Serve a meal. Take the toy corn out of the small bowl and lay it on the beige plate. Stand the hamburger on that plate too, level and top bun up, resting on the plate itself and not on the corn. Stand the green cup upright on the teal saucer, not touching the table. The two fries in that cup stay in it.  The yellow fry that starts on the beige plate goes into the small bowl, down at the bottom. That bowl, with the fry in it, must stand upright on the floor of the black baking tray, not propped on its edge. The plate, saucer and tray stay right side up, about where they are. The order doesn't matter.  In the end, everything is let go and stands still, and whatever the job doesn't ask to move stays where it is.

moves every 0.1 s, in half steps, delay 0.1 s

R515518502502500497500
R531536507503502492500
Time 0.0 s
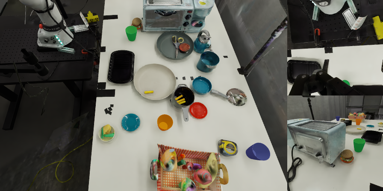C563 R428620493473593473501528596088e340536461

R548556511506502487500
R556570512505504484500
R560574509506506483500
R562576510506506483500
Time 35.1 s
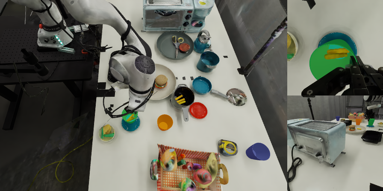C563 R490691325488599493579514559004e421576407

R501520484
R501518487
R505514489
R504508493
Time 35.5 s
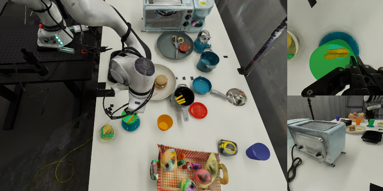C563 R490693324487599492579515559004e421578407

R504502498
R503496499
R502494501
R499496502
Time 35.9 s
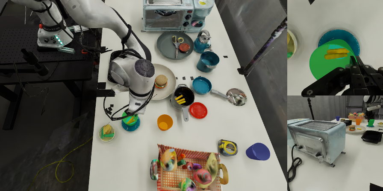C563 R491694323488599491579515560004e422579406

R498498503
R498498503
R496498502
R496498502
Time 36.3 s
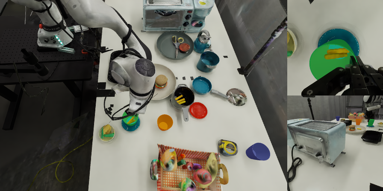C563 R491694323488599491579515560004e422579407

R496498502
R496498502
R498498503
R498498503
R498498503
R498498503
R498498503
R498498503
R498504499
R501510494
R501512491
R502516489
R502516489500502500527
R505516489500502500527
R505490489500502500524
R506464490500502500514
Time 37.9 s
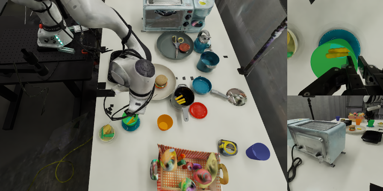C563 R490695323488599491579515560020e422579407

R500440488500502500505
R492420490
R472426485504514498508
R453440480506524494508
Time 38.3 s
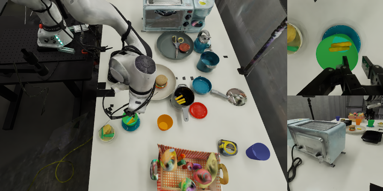C563 R491687321488599490579516559031e421576407

R430470475507536493513
R415494473508542491507
R409508476506546490513
R413512477507546488507
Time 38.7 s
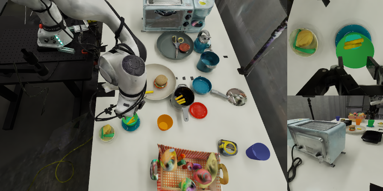C563 R482681316490599493587512547046e417572406

R418512477504548486513
R423510476504548486507
R447506486502536489506
R454504488502532489507
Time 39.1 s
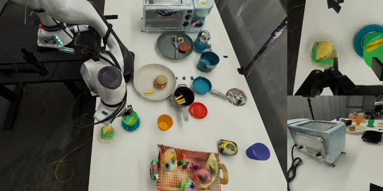C563 R469683311493600498596507529060e412569404

R460504489502530489507
R461504487502530489506
R469504490501524491500
R473508490500518493500
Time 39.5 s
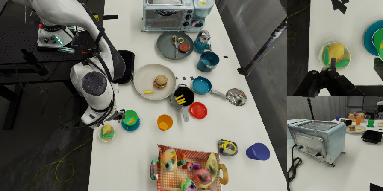C563 R462684309497600500599503517067e409568403

R480510495499514494500
R484512495499512494500
R486512496498510496500
R487510494499510497500
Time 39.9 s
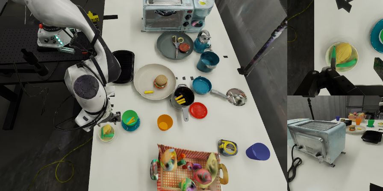C563 R458685307498600500599502512067e407568402

R485510493500510496500
R486510492500510496500
R488510493499510494500
R493510493498508496500
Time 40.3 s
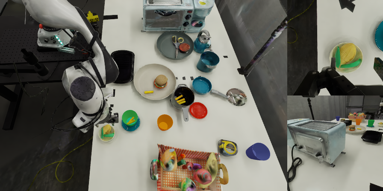C563 R456686307498600501599502510067e407568401

R498508496498506496500
R503506499499506497500
R504504498499506497500
R504504498499506497500
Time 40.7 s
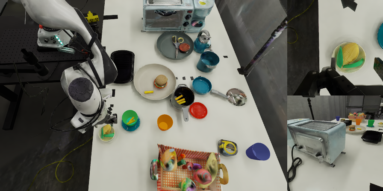C563 R455687306498600501600502509067e406568401

R504504498499506497500
R504504498
R503504499
hold
hold
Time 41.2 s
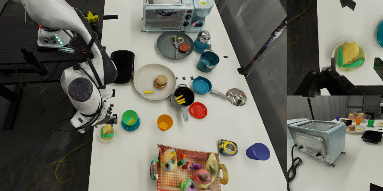C563 R455687306499600500600501507067e406568401

hold
hold
hold
hold
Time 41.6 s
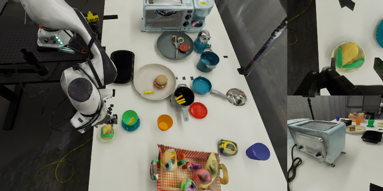C563 R455687306500600500600500507067e406568401

R500520496
R501538494
R501538494
R503546492
R504544490
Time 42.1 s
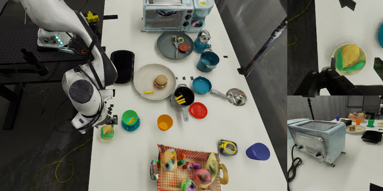C563 R455691307500600500600500507067e406569400

R505540489
R505536489
R506528487
R506522487
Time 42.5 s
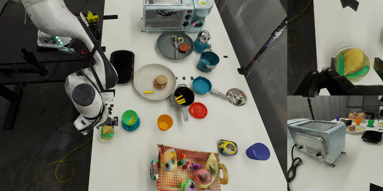C563 R455696307499600500600501507067e407572399

R506520487
R507522488
R507524488
R506522490
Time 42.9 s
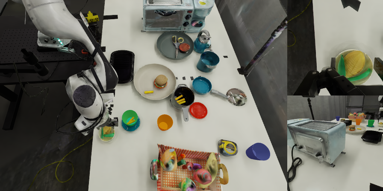C563 R454699307499600500600501506067e407573398

R507518488
R506512487
R506506487
R506504487
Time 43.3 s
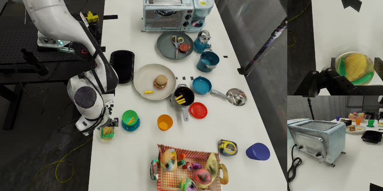C563 R454701307499600500600501506067e408574398

R507504488
R507504488
R507504488
R505504492
R500504496
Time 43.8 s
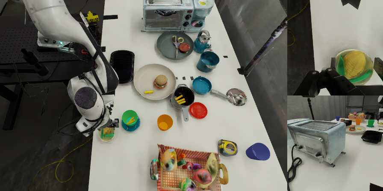C563 R455701306500600500600500506067e408575397

hold
hold
R498498503
R498496503
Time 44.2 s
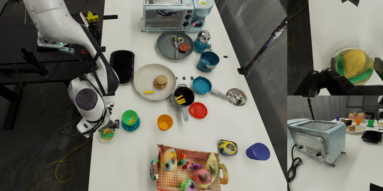C563 R456702305500600500600500506067e408576397

R497496505
R497496505
R498498503
R498498503
hold
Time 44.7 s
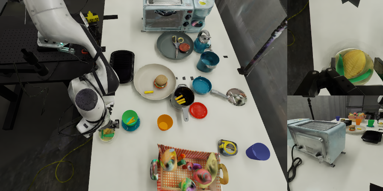C563 R455702305500600500600500507067e408576397

hold
hold
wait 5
R499498502500500500460
R499498502500500500460
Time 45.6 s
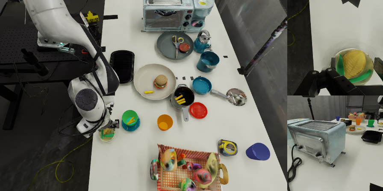C563 R455702305500600500600500507066e408576397

R499498502500500500460
R499498502500500500460
R499500502500500500460
R499502502500500500461
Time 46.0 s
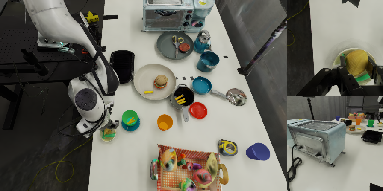C563 R455701305500600500600500507038e408576397

R499482502500500500462
R499462502500500500462
R499440502
R498424503
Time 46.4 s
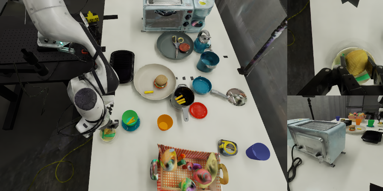C563 R456699305500600500600500507038e408574397

R497418505
R496418507
R495422508
R493426507
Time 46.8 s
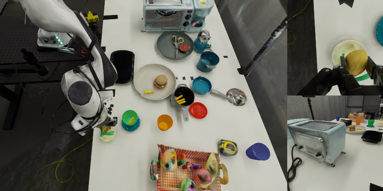C563 R456687305501600501600499507038e406569400

R494450506
R494472506
R494492506
R495504504
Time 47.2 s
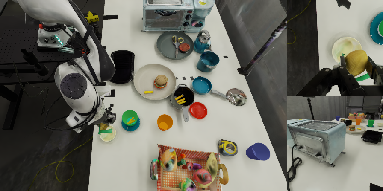C563 R456679305501600501600498507038e404565402

R495506504
R497504501
hold
hold
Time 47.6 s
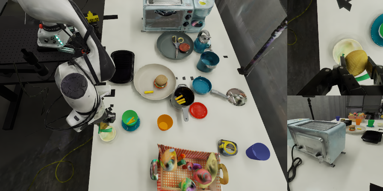C563 R455679306501600502600499507038e404565402

R498500496
R498500496
R498500496
hold
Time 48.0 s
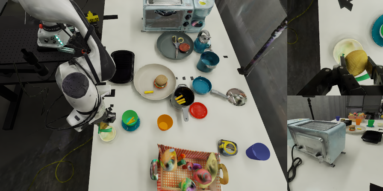C563 R455679306500600501600500508038e405565403

hold
hold
hold
R515502521500494500490
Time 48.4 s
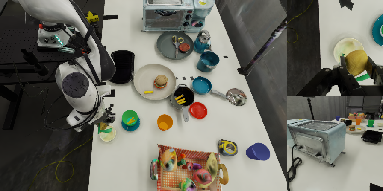C563 R455679306500600500600500508038e405565403

R526502545500486500490
R540504568500478500490
R550504583501472498490
R550504590501468498490
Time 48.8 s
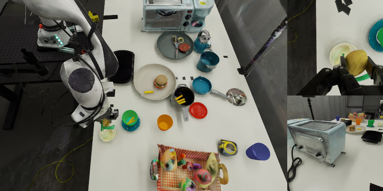C563 R459680311499600500599501513038e406563405

R545504590501468498490
R541502589501468498490
R541502589501466498490
R542502588501466498490
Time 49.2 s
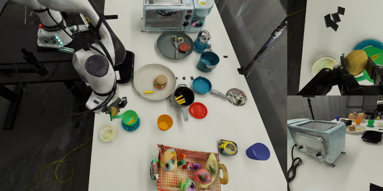C563 R467682324499600500596501527038e407559410

R542502588501466498490
R543502586501466498490
R543502583501466498490
R544502581501466498490
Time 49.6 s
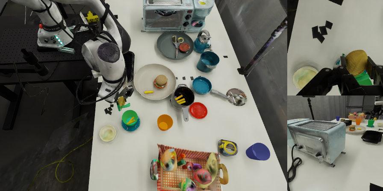C563 R474683337499600500591501541038e408556415

R544502581501466498490
R544502581501468498490
R544502581501468498490
R546502581501468498490
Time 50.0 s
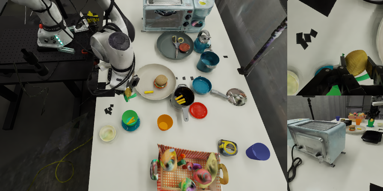C563 R481684350499600500584501554038e409554419

R547502579501466498490
R547502579501466498490
R547502579499466497490
R547502576499466497490
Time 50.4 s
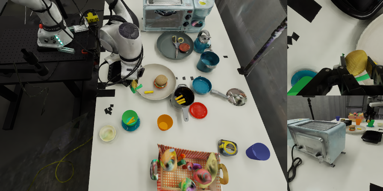C563 R488685363499600500575501566037e410552423

R547502576501468498490
R547506576501466498490
R548512575501466498490
R547528569501466498490
